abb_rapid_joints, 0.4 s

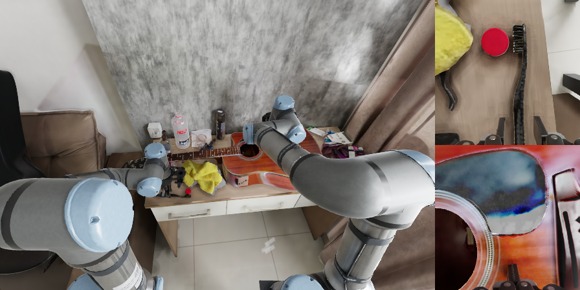R joints -78 -108 -99 -59 89 10, 619 -316 142, 9 1 -100, 3 -100 -1, 0. L joints -90 -100 -128 -42 90 90, 434 172 29, 0 0 -100, -100 1 0, 33. Camera -86 -65 930, 68 0 -73, 1 -100 0
T_ROB_R: MoveAbsJ [-78.2,-107.6,-98.7,-58.7,89.4,9.6], vmax, fine, tool0;
T_ROB_R: g_MoveTo 0.0;
T_ROB_L: MoveAbsJ [-90.1,-99.6,-128.2,-42.0,90.2,90.3], vmax, fine, tool0;
T_ROB_L: g_MoveTo 32.7;

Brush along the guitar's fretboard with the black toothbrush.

T_ROB_R: MoveAbsJ [-78.2,-107.6,-98.9,-58.6,89.4,9.6], vmax, fine, tool0;
T_ROB_R: g_MoveTo 0.2;
T_ROB_L: MoveAbsJ [-90.3,-100.4,-128.4,-41.0,90.2,90.0], vmax, fine, tool0;
T_ROB_L: g_MoveTo 33.4;
